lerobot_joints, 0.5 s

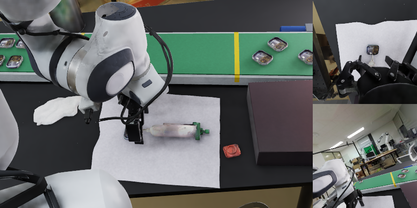R joints 21 18 -20 -152 32 166 60, 404 -41 23, -1 0 -100, 100 -1 -1, 88. Camera -123 -204 748, 63 14 -76, 9 -99 -11
{"j1.pos": 21.2, "j2.pos": 18.1, "j3.pos": -20.4, "j4.pos": -151.5, "j5.pos": 32.0, "j6.pos": 166.4, "j7.pos": 60.4, "grip.pos": 100}

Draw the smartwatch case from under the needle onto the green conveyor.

{"j1.pos": 22.9, "j2.pos": 18.4, "j3.pos": -18.7, "j4.pos": -152.0, "j5.pos": 33.0, "j6.pos": 167.7, "j7.pos": 63.6, "grip.pos": 100}
